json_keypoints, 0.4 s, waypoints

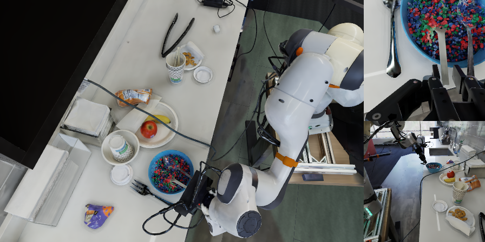R 514 395 84, 40 -38 -83, -48 -86 16, 25. Camera 530 584 1027, 3 -44 -90, -100 -4 -1
{"arm": {"points": [465.4, 440.8, 184.2, 524.7, 414.1, 80.9, 503.1, 375.8, 88.0]}}

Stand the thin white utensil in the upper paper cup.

{"arm": {"points": [463.1, 437.6, 181.5, 516.9, 403.7, 79.2, 507.0, 386.5, 81.7]}}
